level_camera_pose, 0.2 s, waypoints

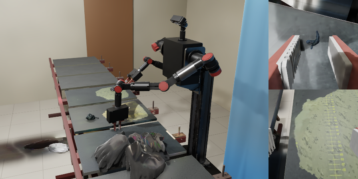R -73 742 2181, -72 63 -28, -33 3 94, 70. L -115 839 1540, -5 99 10, 85 -1 53, 26. Camera 856, 0 34 94, 100 0 0
R482686795428563472467503594070 L471710635495599510585499553026

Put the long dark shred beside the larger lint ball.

R482685795428563472467504594070 L471711635495599510585499553026
